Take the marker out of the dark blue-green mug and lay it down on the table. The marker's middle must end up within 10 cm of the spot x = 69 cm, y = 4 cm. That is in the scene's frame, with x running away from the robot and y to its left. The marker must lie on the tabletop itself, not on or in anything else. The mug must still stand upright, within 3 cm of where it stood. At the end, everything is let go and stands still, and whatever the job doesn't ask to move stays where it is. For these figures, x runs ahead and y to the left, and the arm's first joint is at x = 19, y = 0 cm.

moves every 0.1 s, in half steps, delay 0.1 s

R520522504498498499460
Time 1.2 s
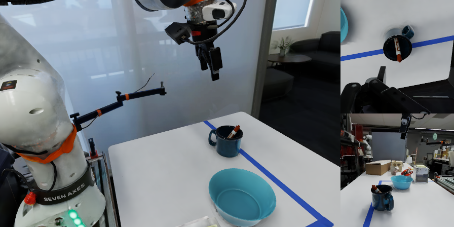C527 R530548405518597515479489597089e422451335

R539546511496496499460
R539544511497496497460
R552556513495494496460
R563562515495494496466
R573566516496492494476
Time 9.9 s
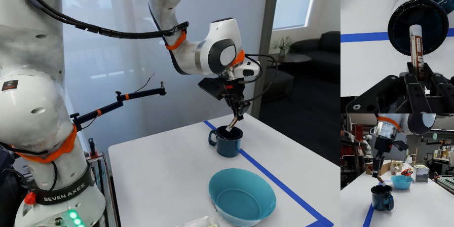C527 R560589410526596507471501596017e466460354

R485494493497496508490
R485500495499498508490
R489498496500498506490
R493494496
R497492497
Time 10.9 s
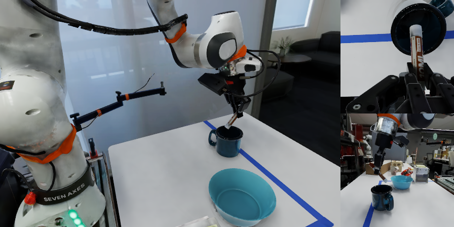C527 R559587409523597507469500595017e463458352

hold
hold
R499498483499506508490
R499496466499512516490
R500492443499520527490
R503488429500526532490
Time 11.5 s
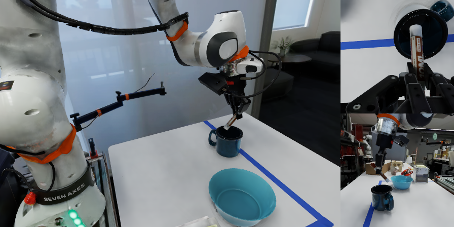C527 R557587406518598506473499596017e463458351

R506498424501530536490
R506512426502530537490
R506536437502530539490
R510556446502532539490
R515578461501532540490
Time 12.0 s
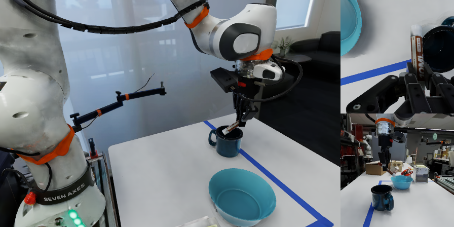C527 R555587391495600506493494600017e466459348

R520594471501532540490
R523602480499534540490
R526606485499536542490
R526606492497536541490
R527606494497538541490
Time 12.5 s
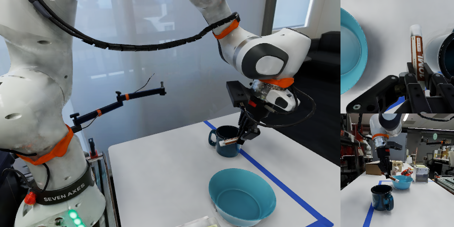C527 R553601385471595511514493599017e480467348

R527602496496534537490
R527594496494528530490
R527582496494522523490
R524564497492516516490
R522552497492512510490
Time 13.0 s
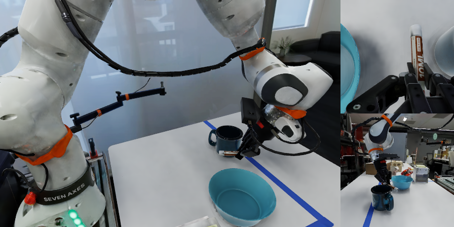C527 R553616384454587518530496595017e494481348

R520546496494510506490
R516542495493508502490
R515540492493506502490
R513540492493506502490
R516540491494506500490
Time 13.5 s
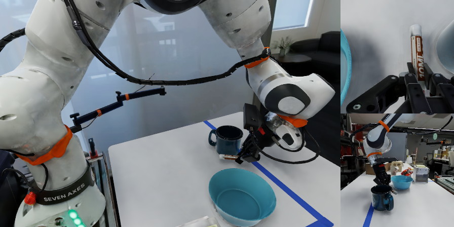C527 R554620385452585519532497595017e497486349

R516542491494506500490
R516540491492506499490
R518534491492506499490
R518530491492506497490
R518528491492506497490
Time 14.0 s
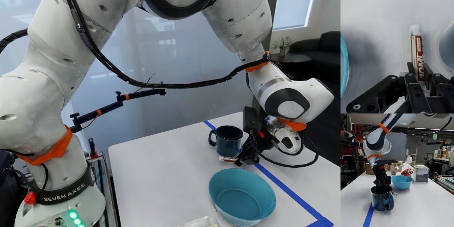C527 R554623385451585519532498595017e499488349

R518526491492506497490
R518526491492506497490
R515524492494504498490
R513520494494502498490
R507512498
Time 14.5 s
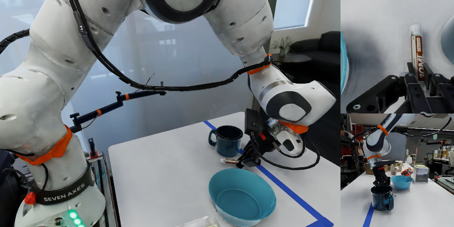C527 R555625384451585519535499594017e500489349

R504504499
hold
R499496497
R497496495
R497496495
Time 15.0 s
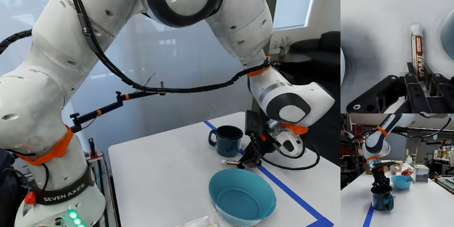C527 R556627385452586518535500594017e500491350

R497496495
R497496497
R496496499
R496496499
R496496499
R496496499500500500519
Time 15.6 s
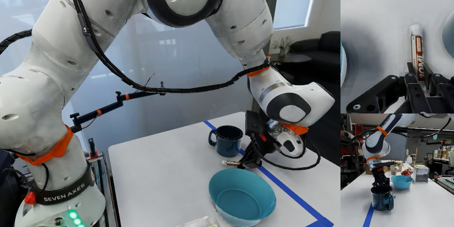C527 R556627384452586517534501594017e500491350

R496496499500500500519
R496496499500500500519
R496498499500500500510
R494498498
R494500500
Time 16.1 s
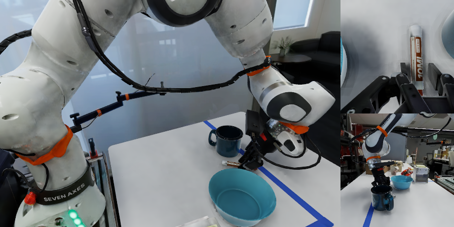C527 R557626384452586517534501594036e500490350

R494500500
hold
hold
hold
hold
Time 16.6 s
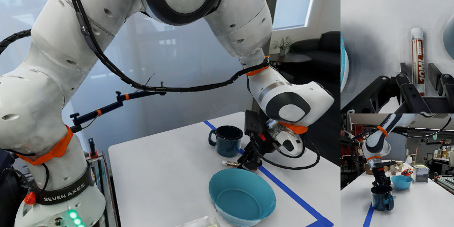C527 R556626384452586517534501594036e499489350

hold
R506478500
R511456497
R516420495502500501524
R518390491501500503524
R516370489501500504540
R519362487501500504540
R514402490501500504531
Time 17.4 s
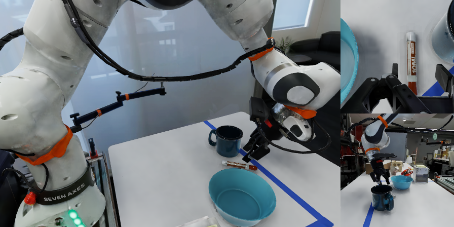C527 R559612383453587517535500594063e496484349

R509444492501498504522
R501480496501498504512
R499500497500498506500
R499506497500498506500
R498504499500498506500
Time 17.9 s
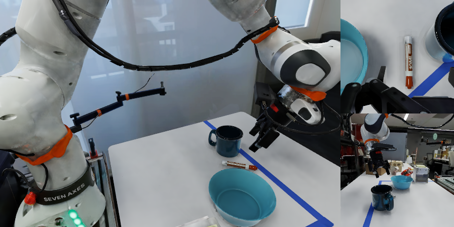C527 R561601383454587517535500594089e492479347

R503504499
R506502500
R508502501
R508500501
R506500500
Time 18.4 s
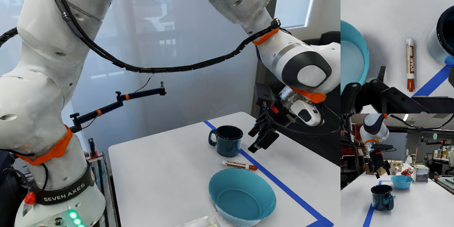C527 R560602382452586517534501594089e493480348

hold
hold
hold
hold
hold
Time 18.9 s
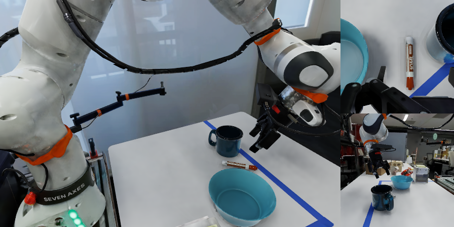C527 R561602382452586517534501594089e494481348

hold
hold
hold
hold
hold
